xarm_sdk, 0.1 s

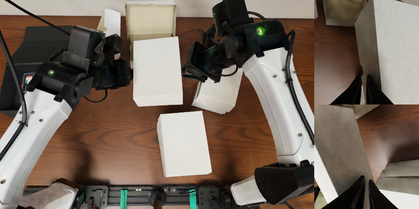R 346 -80 268, 14 50 -85, -22 -83 -52, 3. L 338 74 255, 41 -52 -75, -10 -84 53, 5. Camera 66 13 790, 33 -3 -94, 1 -100 3
right.set_servo_cartesian([345.9, -80.2, 268.1, -148.7, -0.5, -15.0])
right.set_gripper_position(30)
left.set_servo_cartesian([337.8, 74.5, 254.8, 144.8, -23.5, 9.2])
left.set_gripper_position(47)

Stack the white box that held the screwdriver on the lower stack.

right.set_servo_cartesian([350.1, -145.5, 259.2, -148.7, 1.0, -20.0])
left.set_servo_cartesian([366.9, 4.9, 261.6, 144.9, -24.1, 7.6])
left.set_gripper_position(44)
